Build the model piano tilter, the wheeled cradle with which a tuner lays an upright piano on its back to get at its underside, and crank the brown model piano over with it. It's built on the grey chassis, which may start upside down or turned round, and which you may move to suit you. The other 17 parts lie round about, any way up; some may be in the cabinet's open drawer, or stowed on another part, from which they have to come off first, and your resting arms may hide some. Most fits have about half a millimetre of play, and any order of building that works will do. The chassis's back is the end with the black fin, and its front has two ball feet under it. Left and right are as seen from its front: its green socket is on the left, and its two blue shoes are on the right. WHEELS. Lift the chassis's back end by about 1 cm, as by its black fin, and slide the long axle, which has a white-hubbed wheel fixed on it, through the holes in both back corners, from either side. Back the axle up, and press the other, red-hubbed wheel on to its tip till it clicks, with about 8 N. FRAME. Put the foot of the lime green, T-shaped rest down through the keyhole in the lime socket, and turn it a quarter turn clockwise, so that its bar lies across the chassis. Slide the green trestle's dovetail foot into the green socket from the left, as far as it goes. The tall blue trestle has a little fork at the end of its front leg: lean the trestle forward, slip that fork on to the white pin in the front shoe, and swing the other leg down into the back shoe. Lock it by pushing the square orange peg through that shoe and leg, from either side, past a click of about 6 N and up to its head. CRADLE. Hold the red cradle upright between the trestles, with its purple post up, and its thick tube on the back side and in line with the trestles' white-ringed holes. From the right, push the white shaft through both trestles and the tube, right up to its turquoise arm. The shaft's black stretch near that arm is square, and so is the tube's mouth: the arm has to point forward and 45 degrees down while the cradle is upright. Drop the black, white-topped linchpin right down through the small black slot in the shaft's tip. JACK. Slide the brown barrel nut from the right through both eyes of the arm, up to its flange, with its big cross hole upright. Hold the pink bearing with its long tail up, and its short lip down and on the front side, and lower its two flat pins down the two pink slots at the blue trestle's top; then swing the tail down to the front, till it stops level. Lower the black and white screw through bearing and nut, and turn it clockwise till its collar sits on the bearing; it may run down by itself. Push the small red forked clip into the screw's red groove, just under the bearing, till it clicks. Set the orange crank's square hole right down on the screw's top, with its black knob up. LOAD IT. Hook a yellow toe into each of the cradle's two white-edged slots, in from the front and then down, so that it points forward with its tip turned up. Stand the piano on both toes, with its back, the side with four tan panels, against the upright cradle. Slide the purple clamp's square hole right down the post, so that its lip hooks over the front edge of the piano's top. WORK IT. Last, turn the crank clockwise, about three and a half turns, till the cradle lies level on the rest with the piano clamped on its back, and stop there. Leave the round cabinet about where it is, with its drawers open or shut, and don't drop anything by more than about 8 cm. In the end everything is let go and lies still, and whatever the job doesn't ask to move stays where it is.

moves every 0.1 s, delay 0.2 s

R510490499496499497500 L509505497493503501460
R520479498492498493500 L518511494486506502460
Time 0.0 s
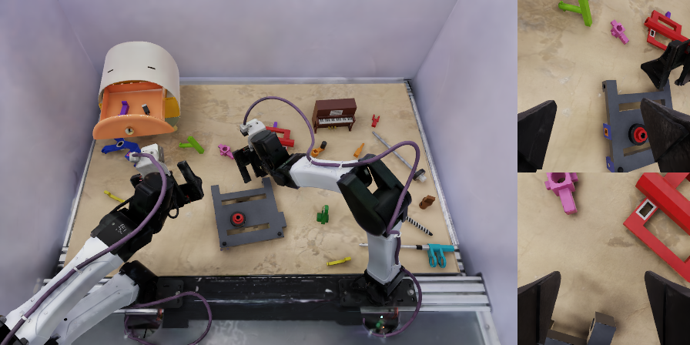C561 R494731387463567564586499551090 L451695356508547588592462511090

R537461494487498490500 L533518491474508503463
R551440495486498489500 L545518488467509503490
R564430489485500490500 L551519485462508504494
R571432481484502490500 L550522480459505505500
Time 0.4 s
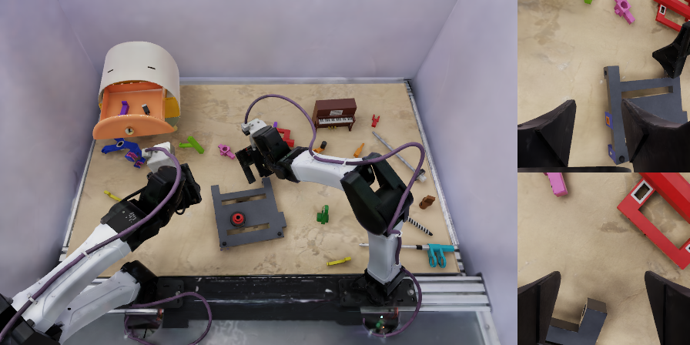C561 R500730385468576556585498552090 L457701355510562578594469513046

R576446472483504490500 L547524476458501507500
R579459466482506491500 L545522475457498508500
R575468466483507492500 L540520475460496510500
R568469468486508495500 L533518474463494511500
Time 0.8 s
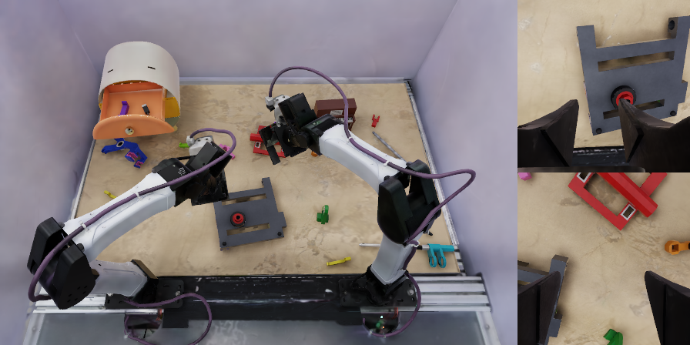C561 R519710385477584548588498547090 L474710352508588546597483516043

R552471475491507497500 L522511474471494510500
R540475478494506498500 L515505476476494509500
R523480484497503499500 L505498480484495506500
R512484490 L500494485490497504500
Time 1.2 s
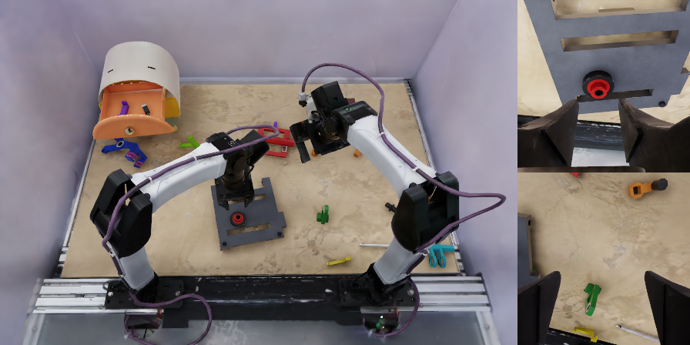C561 R539704378486592538593499537090 L486719349497599514597499523043

R505486495 L497493488495498503500
R503486497 L497493491497499502500
R502485499503499501500 L499493494
R502485500503499501500 L499493495
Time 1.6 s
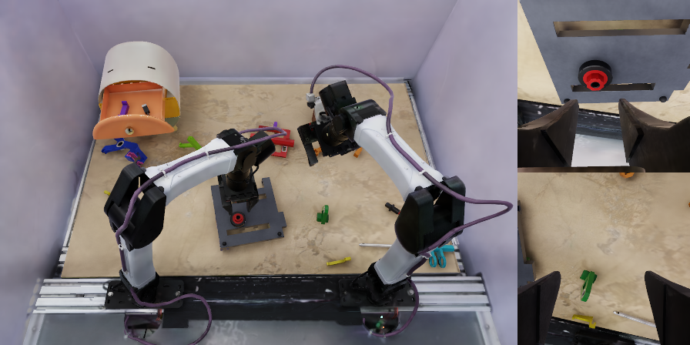C561 R543703375489593534594499535090 L487720346494600505597504525043

R502486500503499501500 L499494496
R502489500 L499496498
R501495500 L499498499
R500501499
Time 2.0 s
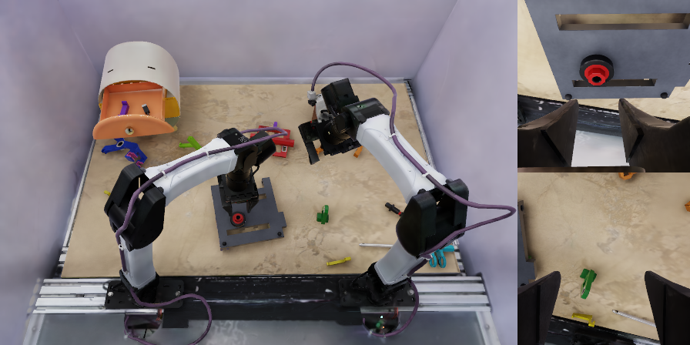C561 R543700375488592536594499535090 L487719345493600504597506526043

R500503500
R500503500
R500503500
R500503500
R500503500
R500503500
R500503500
R500503500
R500503500
R500503500
R500503500
R500503500
R500503500
R500503500
R500503500
R500503500 L500506501
R500502500 L499513502
R500502500 L499513502
R500502500 L498518501500501500500
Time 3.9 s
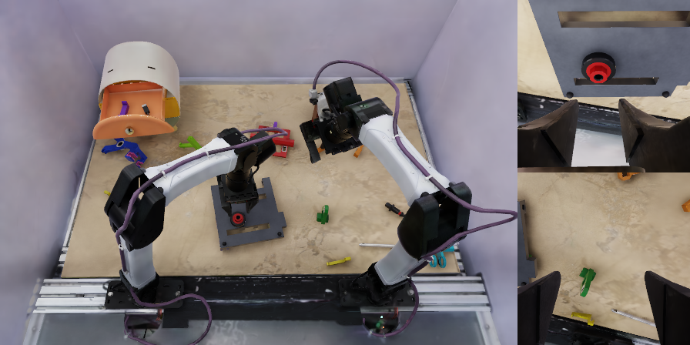C561 R544699375487592537593499536090 L487718345493600503596506526043

L496520500
L496522499
L496520500
L496518500
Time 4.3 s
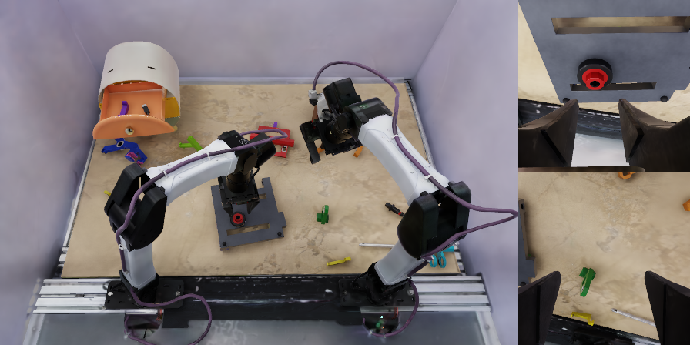C561 R544699375488592536593499536090 L487721345494600504597505526043

L496518500
L495519500
L494519500
L494517499
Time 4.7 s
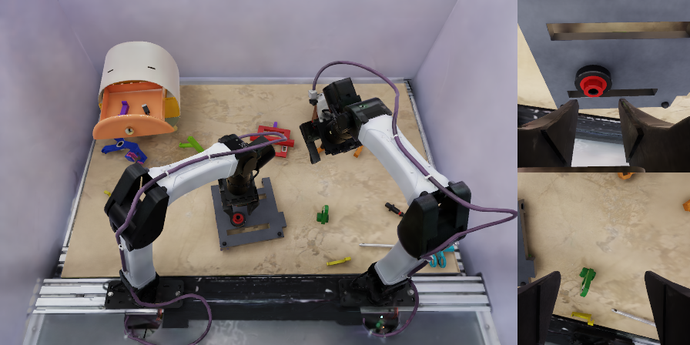C561 R544699375488592536593499536090 L487724345495600505597504526043

L494515499
L494513499
L494513499498501503500
L493512499498501503500
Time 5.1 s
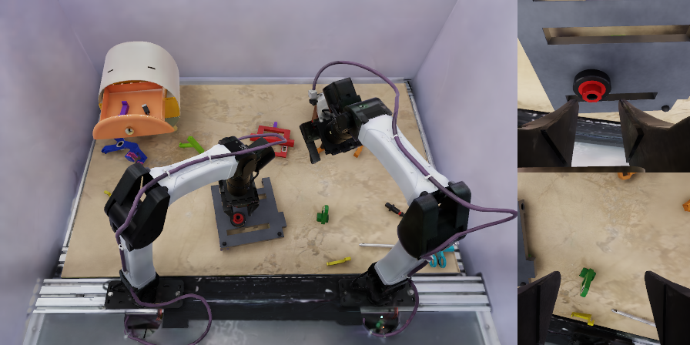C561 R544699375487592536593499536090 L488725345495600506597503525043

L493512498498501503500
L493511498498500503500
L495508500
L497503501
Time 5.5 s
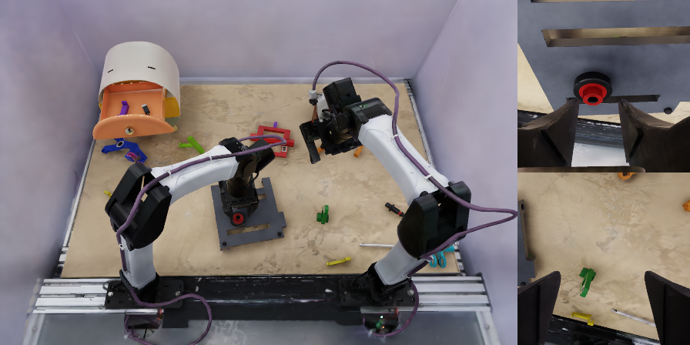C561 R544699375487592536593499536090 L487727345494600504597505525043

L499501502
hold
L499499500501500500460
L499499500501500500460
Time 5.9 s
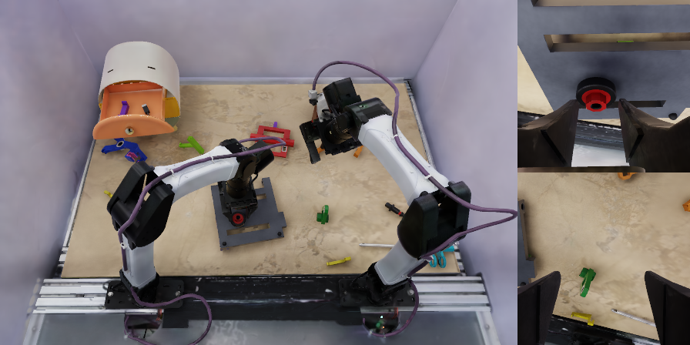C561 R544699375487592536593499536090 L486728345493600504597506525043

L499499500501500500469
L499499500501500500480
L499499500501500500480
L499499500501500500480
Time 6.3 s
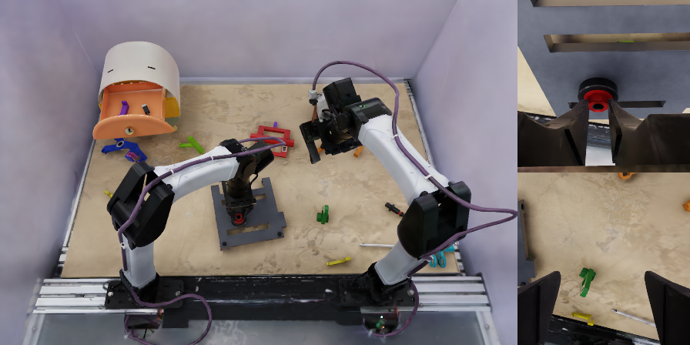C561 R544699375487592536593499536090 L486729345493600504597505525020

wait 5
L499493500
L498486499499500501490
L495473500499498501490
L492459501500495500490
L474455508500482498490
